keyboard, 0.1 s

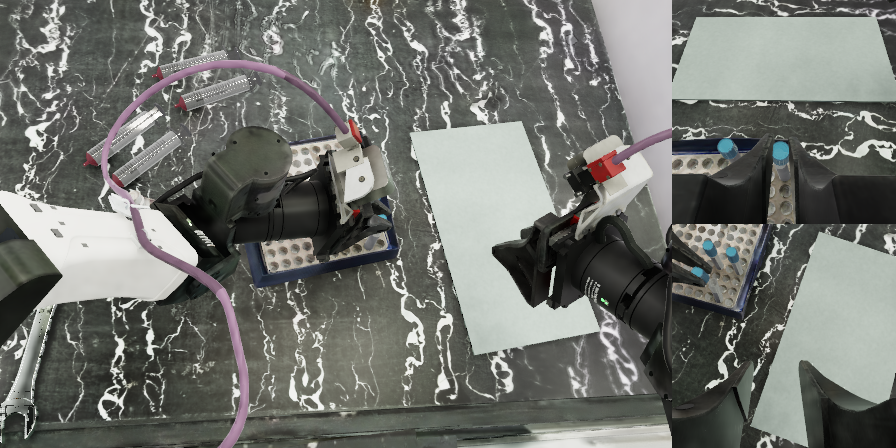R 267 538 236, -45 51 73, 85 1 52, 36. L 140 598 281, 95 19 23, 23 1 -97, 14. Camera 703, 13 90 41, 99 -14 0

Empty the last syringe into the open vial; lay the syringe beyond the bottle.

L> d2 r4 w2 x14
